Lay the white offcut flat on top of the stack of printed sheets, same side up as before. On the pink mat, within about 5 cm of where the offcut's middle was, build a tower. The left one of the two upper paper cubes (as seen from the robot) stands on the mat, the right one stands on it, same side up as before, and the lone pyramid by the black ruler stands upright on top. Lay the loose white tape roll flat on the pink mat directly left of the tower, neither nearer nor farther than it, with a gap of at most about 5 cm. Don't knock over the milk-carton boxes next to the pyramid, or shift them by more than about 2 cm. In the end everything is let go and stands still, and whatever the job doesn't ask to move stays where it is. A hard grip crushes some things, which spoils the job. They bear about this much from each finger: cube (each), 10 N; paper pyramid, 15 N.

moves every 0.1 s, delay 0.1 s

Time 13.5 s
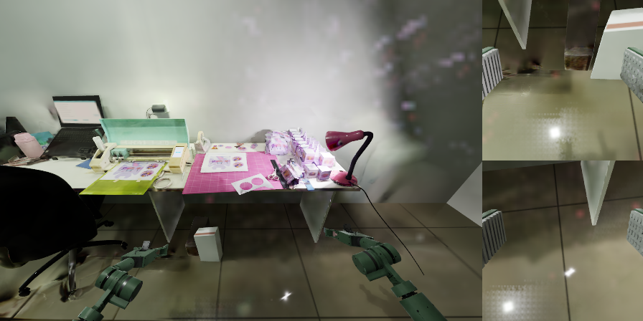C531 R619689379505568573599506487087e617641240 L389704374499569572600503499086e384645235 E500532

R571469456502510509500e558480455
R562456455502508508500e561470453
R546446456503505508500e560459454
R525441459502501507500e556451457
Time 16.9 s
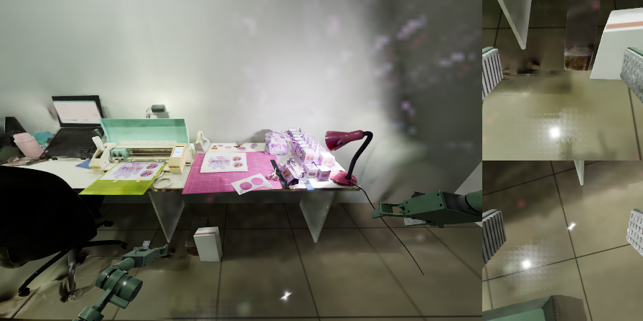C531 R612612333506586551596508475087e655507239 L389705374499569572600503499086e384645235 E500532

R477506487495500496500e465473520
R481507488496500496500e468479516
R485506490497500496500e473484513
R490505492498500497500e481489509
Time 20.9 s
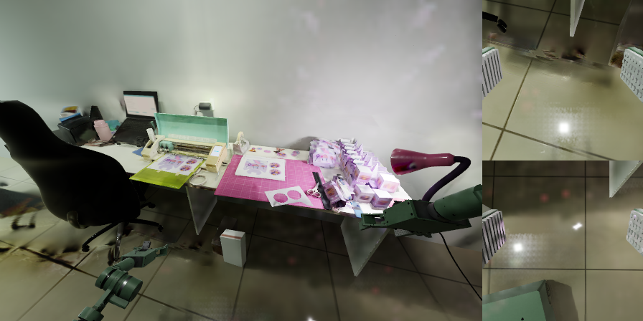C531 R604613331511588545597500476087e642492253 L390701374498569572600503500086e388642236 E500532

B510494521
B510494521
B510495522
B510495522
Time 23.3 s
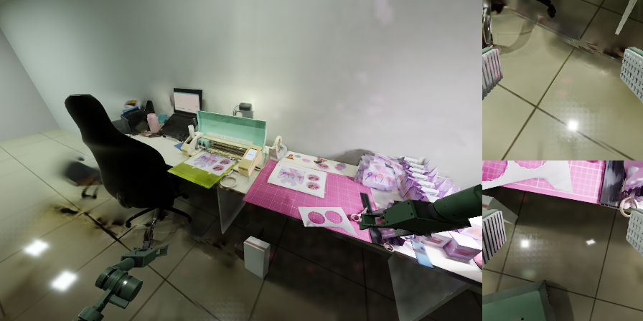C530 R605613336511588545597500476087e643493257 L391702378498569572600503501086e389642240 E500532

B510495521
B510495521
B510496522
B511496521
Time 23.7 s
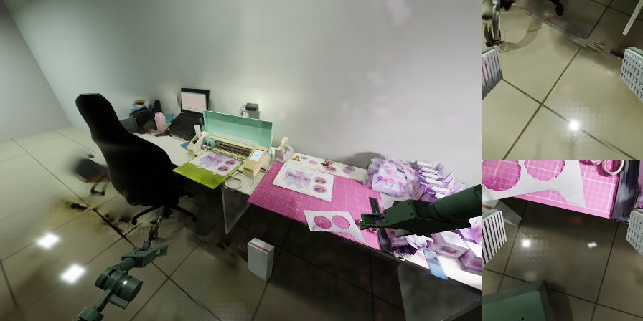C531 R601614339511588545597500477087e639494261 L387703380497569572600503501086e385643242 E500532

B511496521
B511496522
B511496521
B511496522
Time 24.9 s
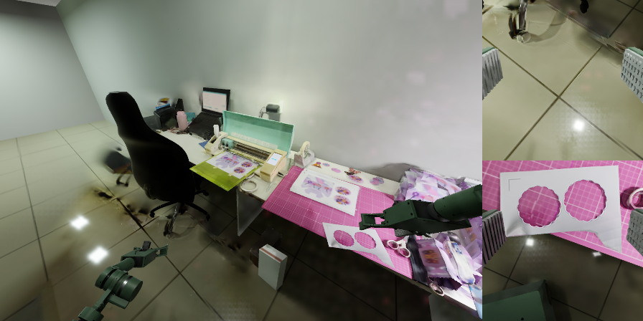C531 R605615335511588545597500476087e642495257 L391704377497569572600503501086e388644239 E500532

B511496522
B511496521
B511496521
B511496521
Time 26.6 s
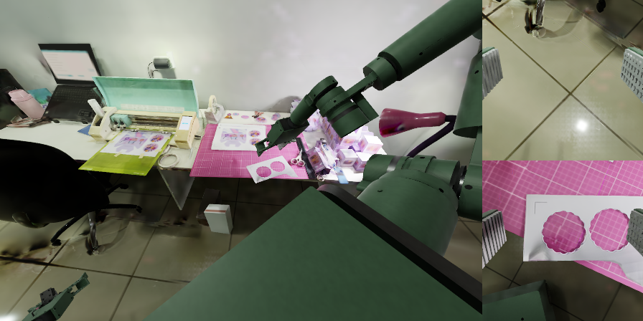C545 R523617372482588543593500538087e600496331 L325706280456569557580503560086e405646167 E460546

E486500
hold
hold
R499503502500501499500e495501503
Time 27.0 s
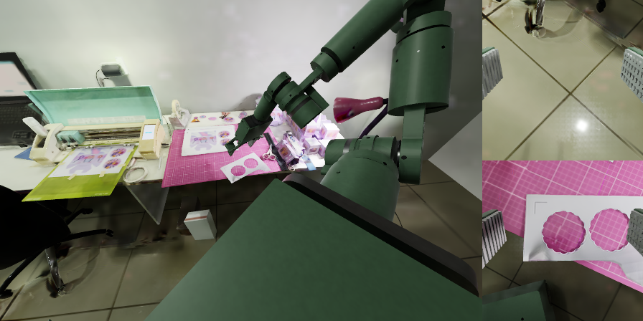C544 R500612382473588539582500557087e582492360 L327701249444569546565503576086e429641156 E451546

R497511505500502498500e484503509
R494521507501502498500e471507516
R490531506502502498500e459512522
R486539502502502498500e451518525
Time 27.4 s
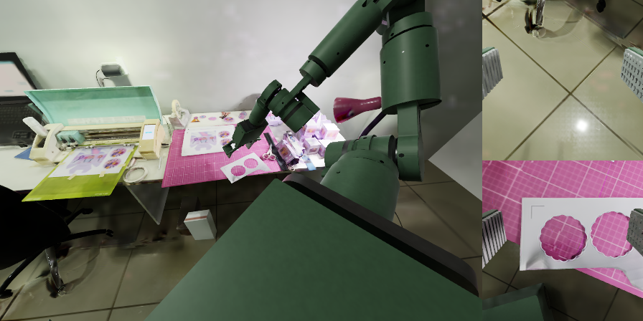C544 R497620385477588541584497554087e572495365 L327701249444569546565503576086e429641156 E451546

R484543496e449524525
R483544489499500500500e454528523
R484541484498499502500e460529520
R487534483497499502500e470525514
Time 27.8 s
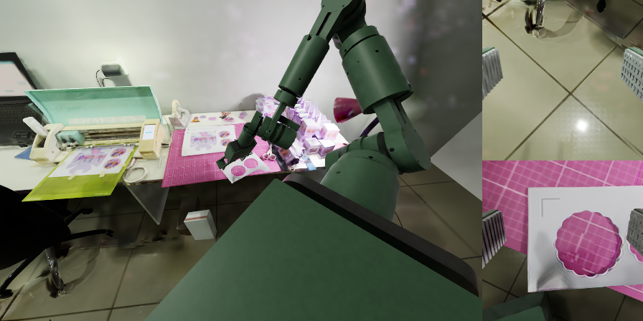C544 R490636382476588542585498553087e555504373 L327701249444569546565503576086e429641156 E451546

R493521488e482516508
R498508495e493506503
R500502499
hold
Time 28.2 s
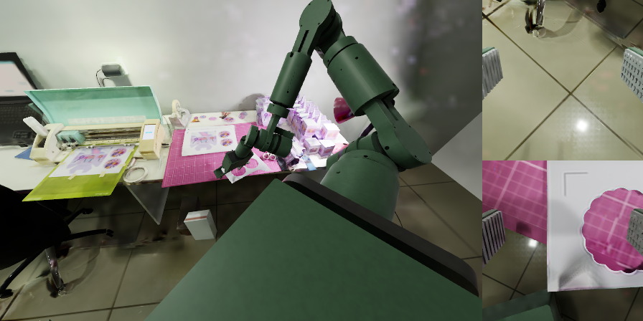C544 R487643378475588540584500554087e547510377 L327701249444569546565503576086e429641156 E451546

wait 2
R500500499500500500460
R501501499500500500460
R501501500500500500467
R500500500500500500487
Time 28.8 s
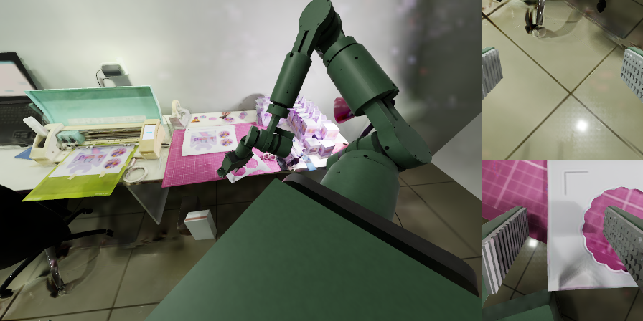C544 R488643378475588540584500554049e547510377 L327701249444569546565503576086e429641156 E451546

R500500500500500500505
R500500500500500500505
hold
hold
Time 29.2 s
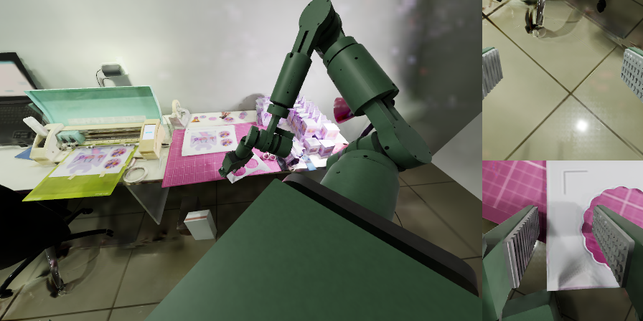C544 R488643378475588540584500554042e547510377 L327701249444569546565503576086e429641156 E451546

R500500500500500500495
R500500500500500500495
R500500500500500500495
R500500500500500500495
R500500500500500500495
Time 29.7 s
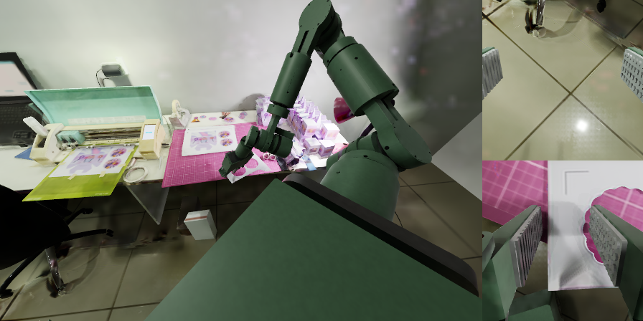C544 R487643378475588539584500554037e547510377 L327701249444569546565503576086e429641156 E451546

R500500500500500500495
R501500500500500500495
R501500500500500500495
R500500501500500500495
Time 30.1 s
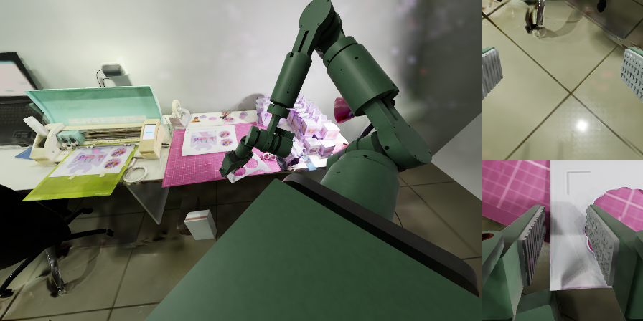C544 R487643378475588539584500554031e547510377 L327701249444569546565503576086e429641156 E451546

R500500501500500500495
R501500500500500500495
R500500500500500500495
R500499499500500500495
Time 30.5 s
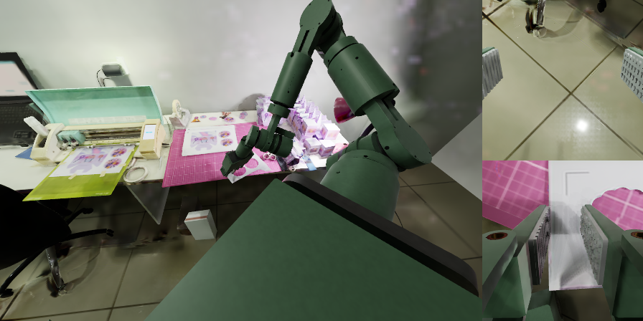C544 R488643378475588539584500554024e548510377 L327701249444569546565503576086e429641156 E451546

R500500499500500500495
R500500500500500500495
R500500500500500500495
R500500500500500500495
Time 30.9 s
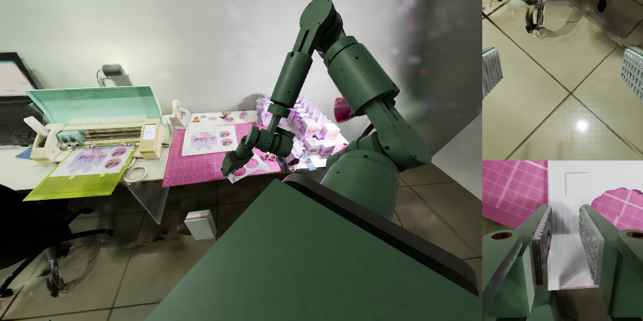C544 R488643378475588539584500554021e548509376 L327701249444569546565503576086e429641156 E451546

R500494501500500500506
R500488502
R499486502
R499486502
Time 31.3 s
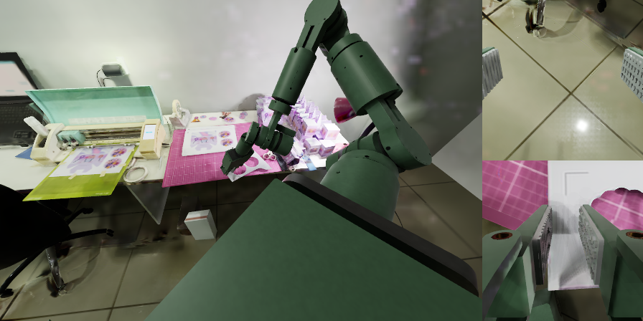C544 R488639378475588539584500554021e550507375 L327701249444569546565503576086e429641156 E451546

R499487502
R499493501
hold
hold
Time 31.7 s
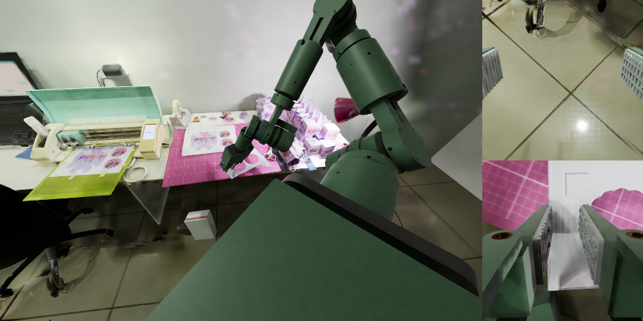C544 R488636379475588540584500554021e553505374 L327701249444569546565503576086e429641156 E451546

hold
R497500505
R493500510500502500500
R492500511
R491500511500502500500
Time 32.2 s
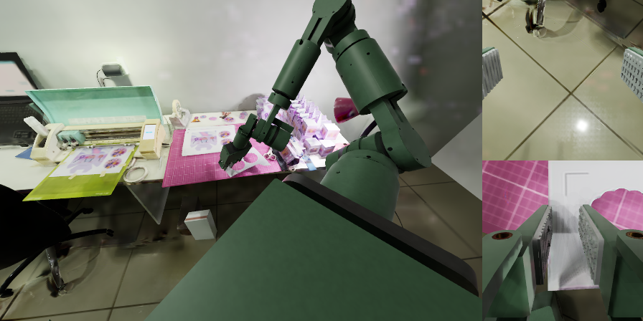C544 R486636382476588540585500552021e552505374 L327701249444569546565503576086e429641156 E451546

R492500511
R492500511500502500500
R492500511
R494500506
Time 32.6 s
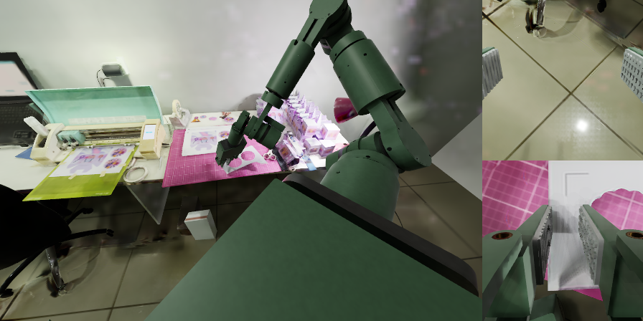C544 R482636387477588541587500550021e551506374 L327701249444569546565503576086e429641156 E451546

R495500507500501500500
R493500510500502500500
R492500511
R492501511500502500500
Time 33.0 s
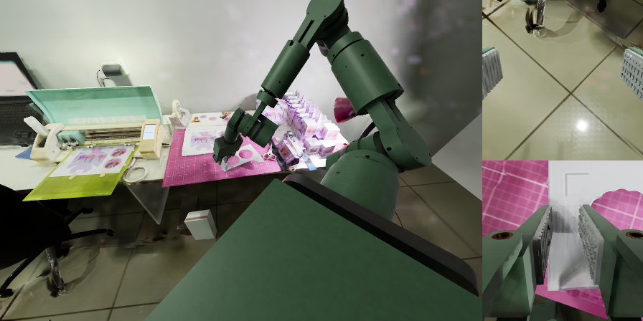C544 R479636391478588541588500548021e549507375 L327701249444569546565503576086e429641156 E451546

R492501511
R491500510500502500500
R491500511
R495500507
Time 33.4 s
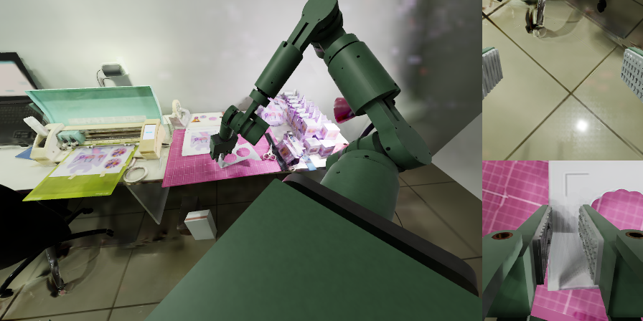C544 R475636395479588542589500545021e547508375 L327701249444569546565503576086e429641156 E451546

R495500507500502500500
R493500509
R492501510500501500500
R492501511500502500500
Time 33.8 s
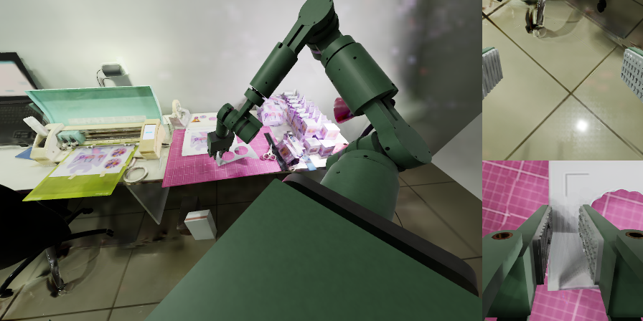C544 R473636399480588542590500543021e545509375 L327701249444569546565503576086e429641156 E451546

R492500511
R492500511500502500500
R491500511
R494500506500501499506
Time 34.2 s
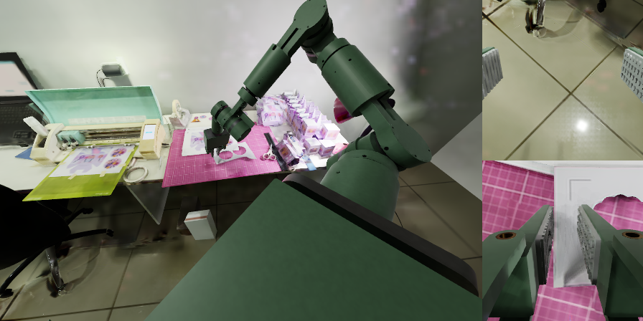C544 R469636404481588543591500541015e543511376 L327701249444569546565503576086e429641156 E451546

R495501507500502499506
R493501510
R500500500
R500500500
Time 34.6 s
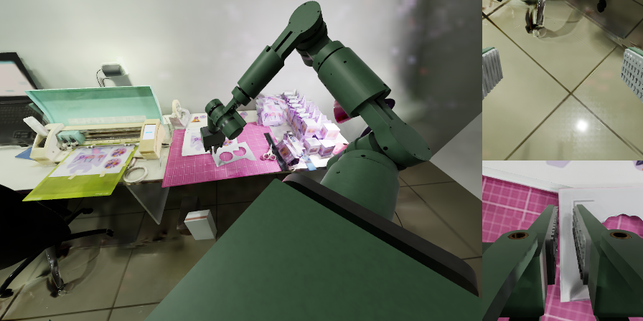C544 R467636406482589543592499539011e541512376 L327701249444569546565503576086e429641156 E451546

R498500503
hold
hold
hold
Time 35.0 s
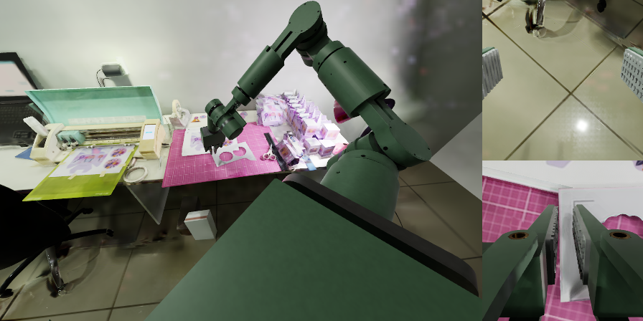C544 R467636407482588543592499539011e541512376 L327701249444569546565503576086e429641156 E451546

R502502499500500500540
R504504497500500500540
R505505497500500500540
R505505497500500500531
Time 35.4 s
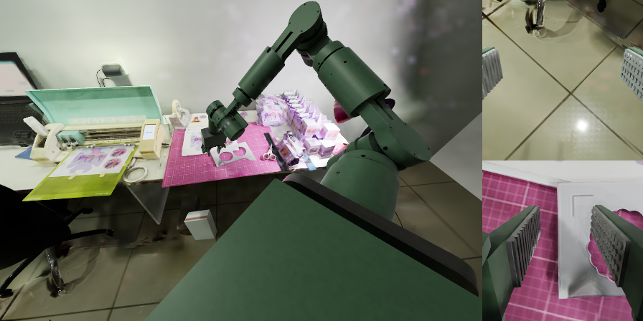C544 R468637406482589543592499539052e541512376 L327701249444569546565503576086e429641156 E451546

R504504498500500500519
R503503498500500500510
R503503498
R503503498
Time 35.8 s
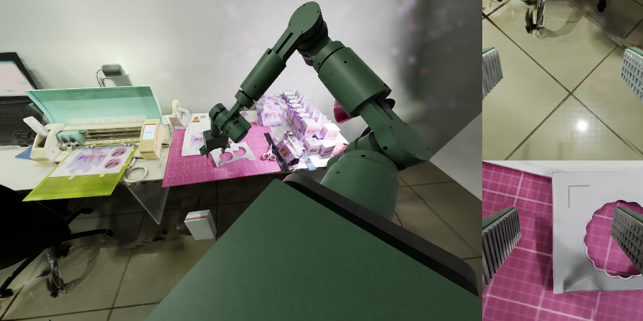C544 R469639405482589543592499540069e541512376 L327701249444569546565503576086e429641156 E451546

R503502498
R503502499
R502502499
hold
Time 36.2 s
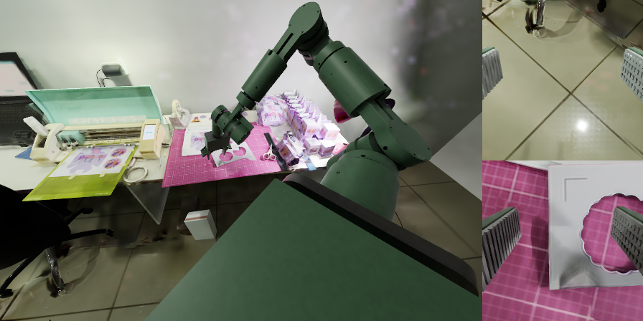C544 R471640404482589543592499539069e541512376 L327701249444569546565503576086e429641156 E451546

R501502500500500500516
R500502500500500501516
R500502500500500500513
R501503500500500500505
